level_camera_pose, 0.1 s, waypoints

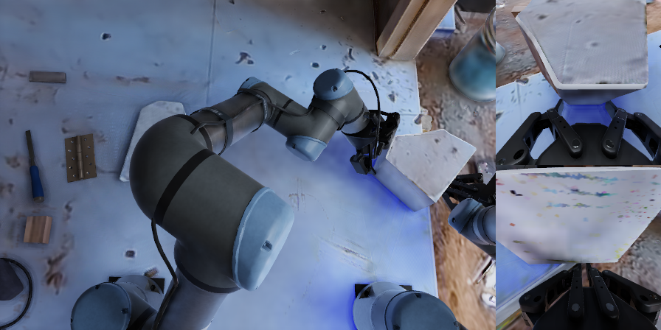R 491 980 240, -58 62 53, 68 1 74, 12. L 333 953 302, 55 78 -28, -45 0 -89, 86. Camera 973, -1 96 29, 100 1 0
R623745310442562553568501574012 L583738325555578472455500411086

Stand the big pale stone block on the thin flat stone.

R623744311442561553568500574012 L584737325556578472455500411083
